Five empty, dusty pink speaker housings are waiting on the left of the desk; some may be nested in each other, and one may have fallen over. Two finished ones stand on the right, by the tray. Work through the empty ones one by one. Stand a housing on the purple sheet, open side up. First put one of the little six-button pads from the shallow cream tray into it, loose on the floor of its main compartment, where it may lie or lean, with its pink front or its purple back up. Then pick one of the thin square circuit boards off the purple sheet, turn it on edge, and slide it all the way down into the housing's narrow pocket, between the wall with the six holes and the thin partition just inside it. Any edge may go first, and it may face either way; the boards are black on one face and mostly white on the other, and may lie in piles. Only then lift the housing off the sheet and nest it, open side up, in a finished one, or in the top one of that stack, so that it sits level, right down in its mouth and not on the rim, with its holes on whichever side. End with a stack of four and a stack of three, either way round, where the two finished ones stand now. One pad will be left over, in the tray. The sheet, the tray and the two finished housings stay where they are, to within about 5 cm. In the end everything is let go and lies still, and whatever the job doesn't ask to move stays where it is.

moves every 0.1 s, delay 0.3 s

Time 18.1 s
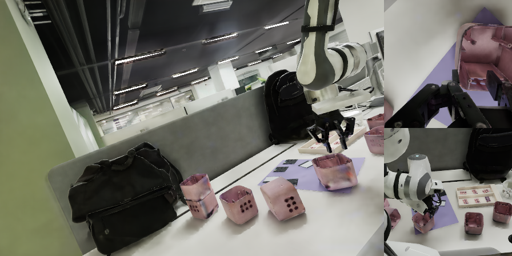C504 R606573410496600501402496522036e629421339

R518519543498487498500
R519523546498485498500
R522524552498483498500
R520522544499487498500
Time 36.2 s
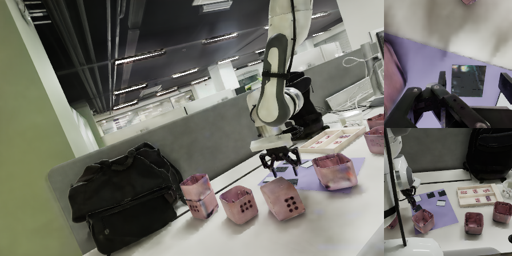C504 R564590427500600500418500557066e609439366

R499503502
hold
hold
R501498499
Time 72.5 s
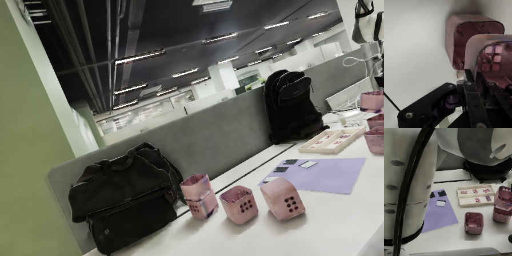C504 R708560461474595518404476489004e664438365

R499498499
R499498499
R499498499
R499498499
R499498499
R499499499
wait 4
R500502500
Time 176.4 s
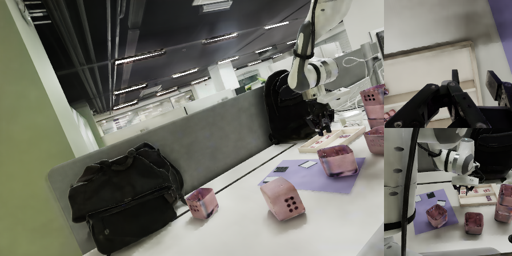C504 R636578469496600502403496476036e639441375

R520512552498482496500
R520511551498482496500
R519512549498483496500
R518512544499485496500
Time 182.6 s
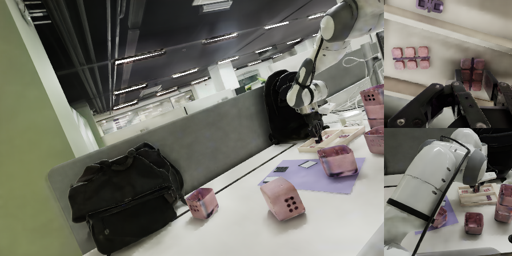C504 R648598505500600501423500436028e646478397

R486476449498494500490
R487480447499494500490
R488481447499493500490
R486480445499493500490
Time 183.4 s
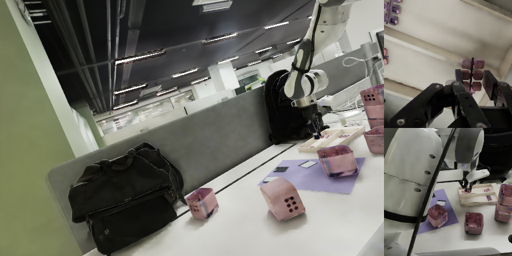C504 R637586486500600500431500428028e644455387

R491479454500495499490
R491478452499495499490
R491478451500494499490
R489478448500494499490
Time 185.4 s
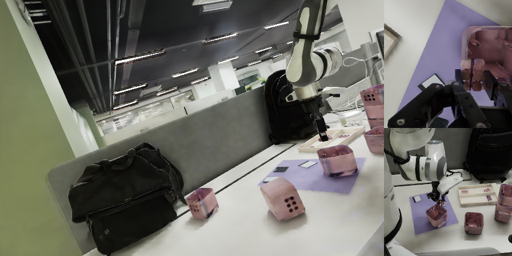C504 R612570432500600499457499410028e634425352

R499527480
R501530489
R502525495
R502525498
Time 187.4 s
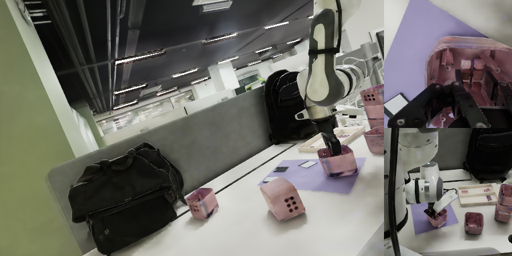C504 R609589421499600500461499408028e634431362

hold
hold
hold
hold
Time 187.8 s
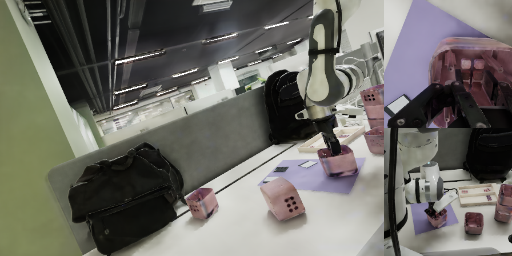C504 R610589422500600500459500409028e634431362

R501500500500499500514
R501500500500499500507
R501500500500500500507
hold
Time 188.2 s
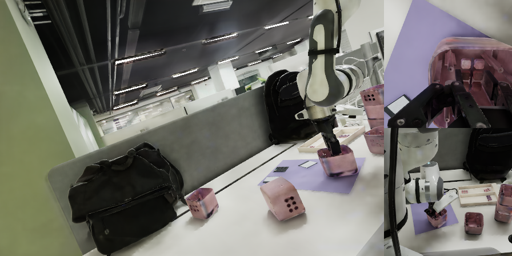C504 R610589422500600500459500409028e633431362

hold
hold
hold
hold
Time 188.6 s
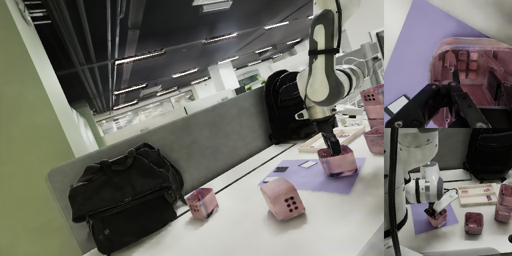C504 R610589422500600500459500409035e634431362

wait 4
R500492499
R500484499
R500473499
R500463499
R502453498
R503448497
R503442505501494499500
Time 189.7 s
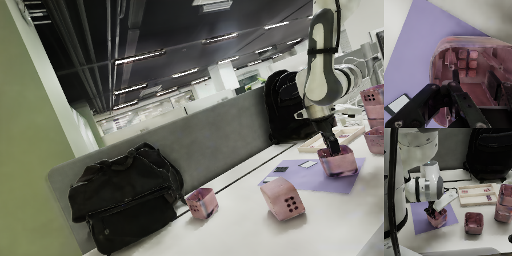C504 R610588422499600499458499409035e634430361

R502439513501489499500
R500458525501483499531
R498479535501480500531
R496498532500482501531
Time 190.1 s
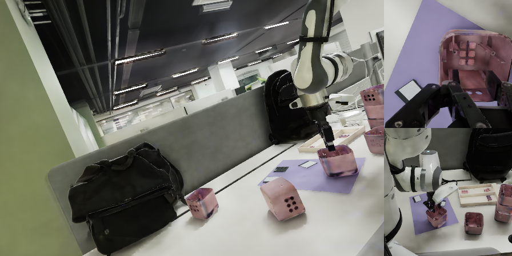C504 R609576425500600499461499408035e633425352

R496513536499481501519
R495523540498479501508
R496524539498481502500
R495525542498480502500
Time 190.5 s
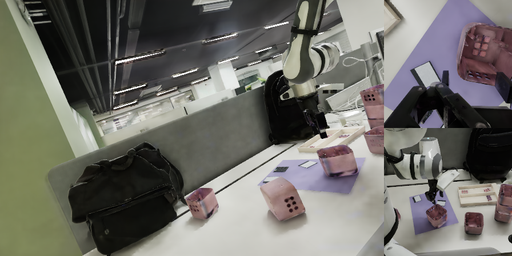C504 R609567433501600501477501403062e633424349

R495525545499479501500
R495521541499480501500
R495525536499483501500
R495527530499486501500
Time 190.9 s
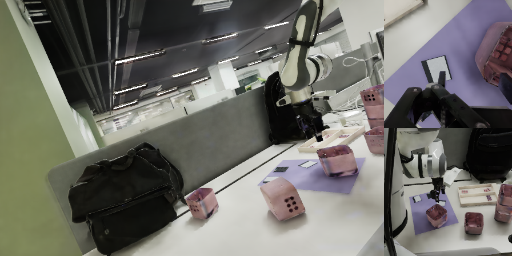C504 R608573444501600500496500400066e636430361

R496528524499488500500
R495525520500490500500
R495521517500491500500
R494514513500493501500
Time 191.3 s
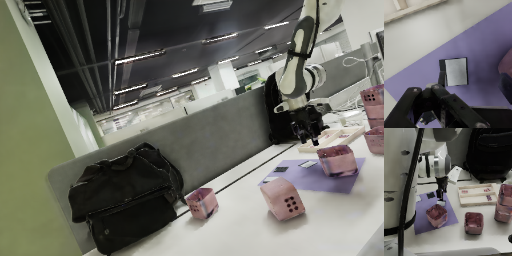C504 R608580454500600500512500401066e638437371

R495511510501495501500
R496509507501496500500
R496509505501496500500
R495509505501497500500
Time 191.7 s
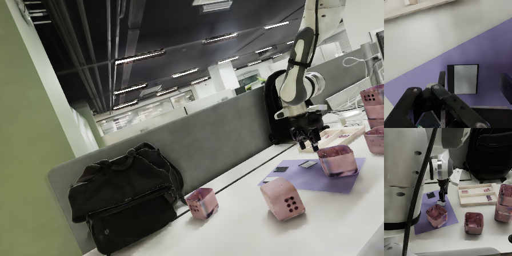C504 R607587457500600499518499402066e639443377

R495510505501497501500
R495510505502497501500
R496508505502498501500
R496505504
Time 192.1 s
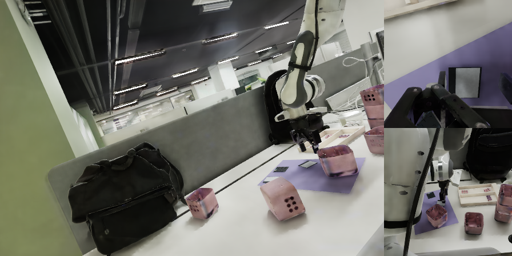C504 R608589458501600498519498402066e639445379

R496503504
R496500504
R496500504
R496500504
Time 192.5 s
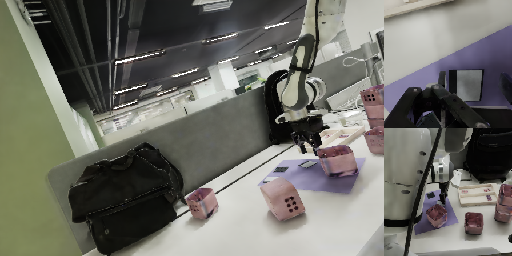C504 R608592458500600498519498402066e639446380

R496500503
R497500502
hold
hold
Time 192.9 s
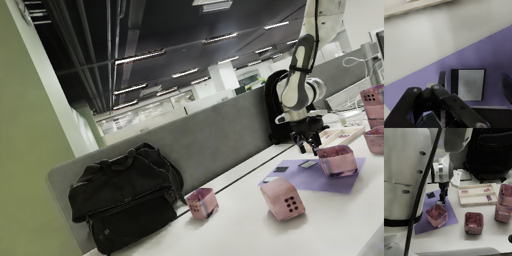C504 R607592459500600499520499402066e638446380

hold
hold
hold
hold
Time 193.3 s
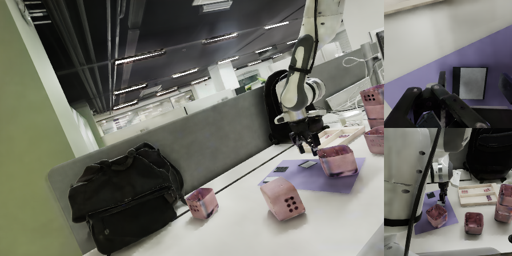C504 R606592459500600500521500402066e638446381

hold
R499505501500499500500
R498509502
R498514502
R498517501
R499518501
R499517500
R500515500
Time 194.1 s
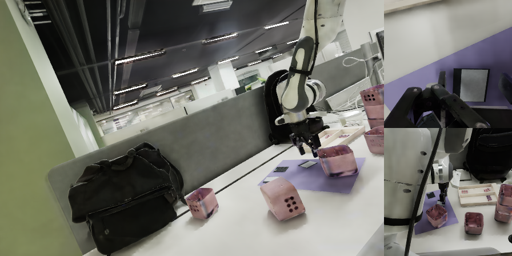C504 R606594459500600500522500402066e638448382

R500512500
R500509499
R500507497
R500504498
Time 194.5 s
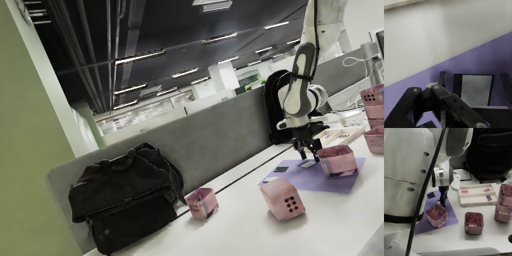C504 R606599459499600500523500403066e638451384

R500501498
hold
hold
hold
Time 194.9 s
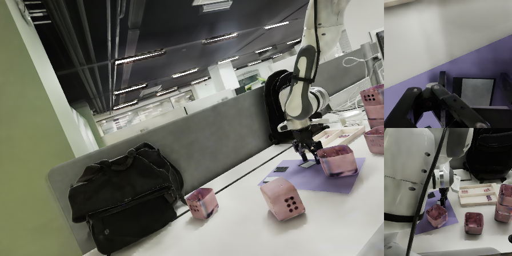C504 R606601459499600500523500403066e637452385

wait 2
R500500498
R500500498
R501500496499500500493
R501500495499500500493
R501501494499500500490
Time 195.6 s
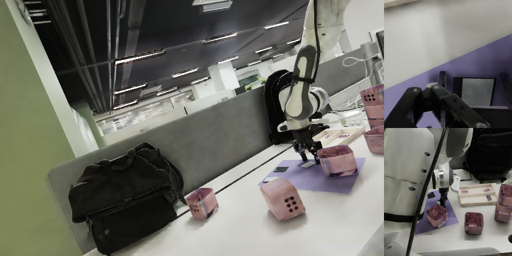C504 R606601459500600500522500403066e637452385

R501502492
R502503492499500500494
R502503492
R502503492499500500492
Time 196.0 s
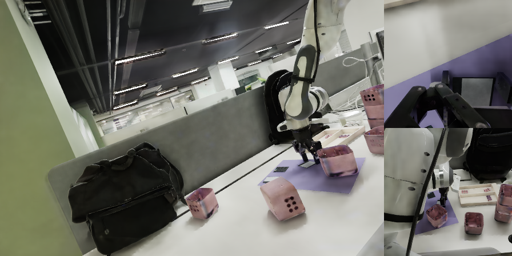C504 R606601459500600500522500403058e637452385

R501504492499500500494
R501504492499500500460
R501504492499500500460
R501496492499500500460
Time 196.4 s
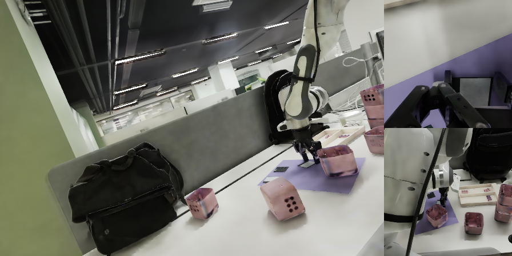C504 R606600459500600500523500403053e637452385

R501487492
R501465489499501496490
R501443487498502493490
R501436481498505485490
R500437475497506479490
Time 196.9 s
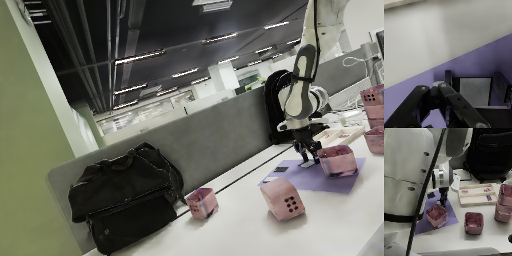C504 R606600459500600500522500403053e637451384

R500448470497507475490
R501460469497508474490
R503467472498508475490
R505471477498508475490
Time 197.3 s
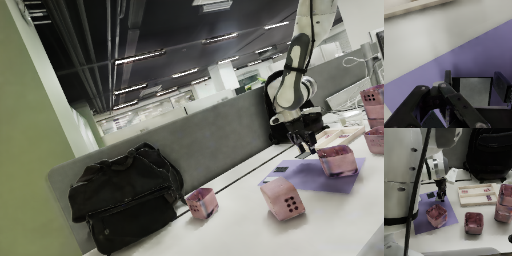C504 R605587457514599498518496402053e632444378

R506471481497508475490
R505470484497508475490
R503470485497508475490
R501472486497508475490
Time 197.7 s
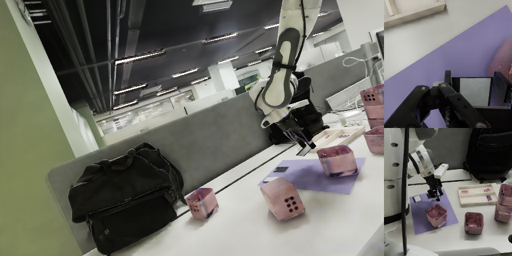C504 R604579448539592494508490401053e622440373

R499476486497508474490
R498479486497509474490
R498480486496509474490
R498480487496509475490
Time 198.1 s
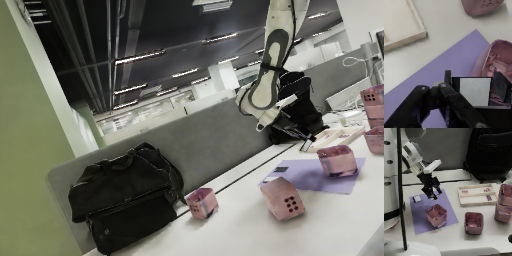C504 R605570443560579488497488401053e615441371

R497480487496509475490
R497479487496509475490
R496478486495509475490
R496478486495509475490
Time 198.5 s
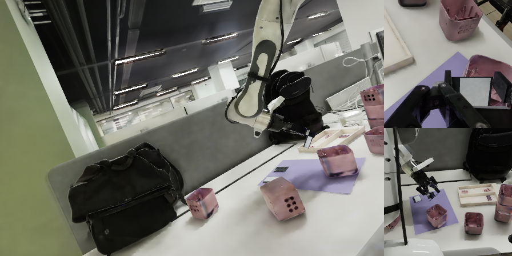C504 R605563437577560481485488402053e606448374

R495477486495509475490
R494477486495509475490
R494481485495509475490
R493485485495509475490
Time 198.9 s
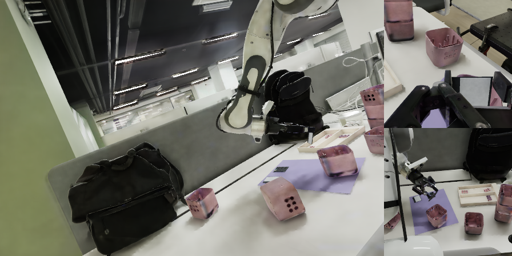C504 R604556433588538473474492404053e598457376

R494502488496508480490
R494515491496507485490
R496523494497506490490
R496521495497505493490
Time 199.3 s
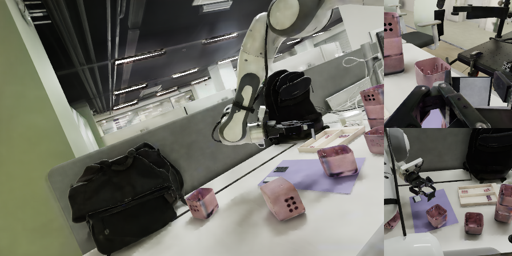C504 R604551428593514465465498406053e591468378

R496517495497505495490
R495508495497504497490
R495505495497504499490
R495503496497504500490
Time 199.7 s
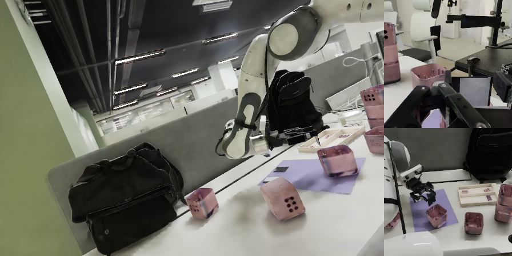C504 R604558427593503463463502407053e587480380

R496504495497504501490
R496505495496504501490
R497507494496504500490
R497507494496504500490
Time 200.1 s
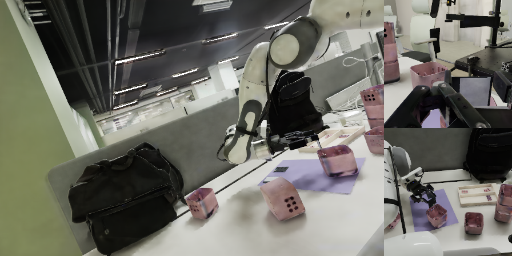C504 R603561427593501462462503407053e586485381

R497505494496504501490
R496501494497504501490
R496498494497504501490
R496497494497504501490
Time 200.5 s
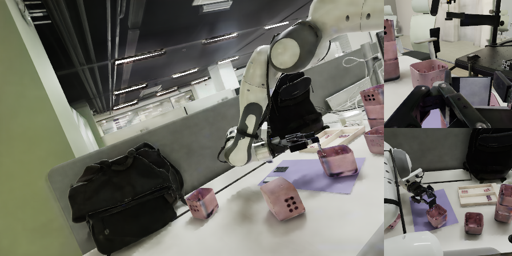C504 R603564427593500462462503408053e586487381

R497497493496504501490
R497499494496503501490
R498500495497503501490
R499501497497502501490
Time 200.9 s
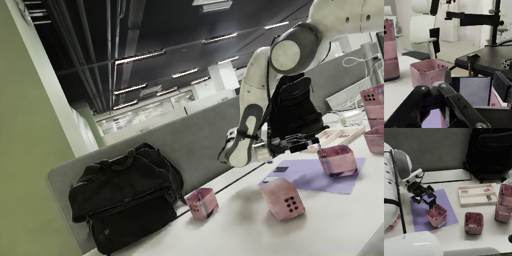C504 R603564427592500462462503408053e586488382

hold
hold
hold
hold
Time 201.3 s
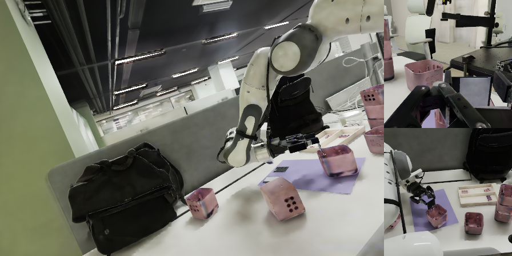C504 R602564425591499459459501409053e586489382

hold
hold
hold
R500504501
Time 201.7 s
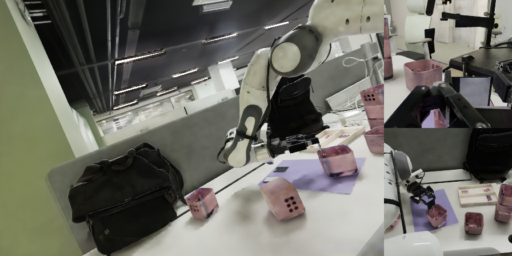C504 R602564425591499459459499409053e586489382

R500508502
R500511502
R500512502
R499511502
R497509503
R495507504
R494506505
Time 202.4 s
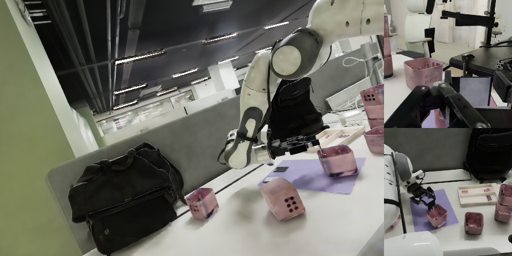C504 R602566426591499459459499409053e586491382

R495509504
R496512502
R498514501
R499514499
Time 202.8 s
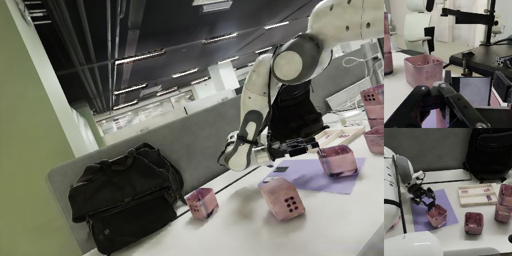C504 R601568426591500459459499409053e586495382

R500513499
R500509500
R500509500
R500509500
